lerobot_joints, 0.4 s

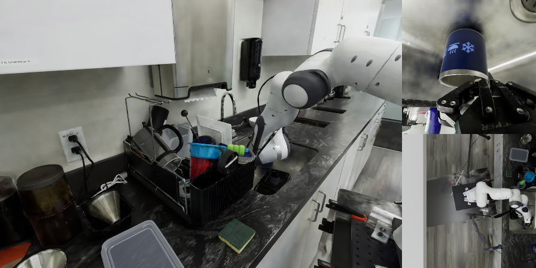R joints -9 70 -24 -98 33 201 13, 581 -470 -53, 34 -62 -71, 87 49 -2, 9. Camera 239 576 475, 55 -75 -37, -82 -58 -3
{"j1.pos": -9.1, "j2.pos": 70.3, "j3.pos": -23.9, "j4.pos": -97.5, "j5.pos": 32.8, "j6.pos": 200.6, "j7.pos": 13.3, "grip.pos": 10}

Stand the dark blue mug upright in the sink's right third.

{"j1.pos": -9.6, "j2.pos": 72.0, "j3.pos": -24.0, "j4.pos": -95.7, "j5.pos": 33.2, "j6.pos": 201.0, "j7.pos": 14.3, "grip.pos": 0}
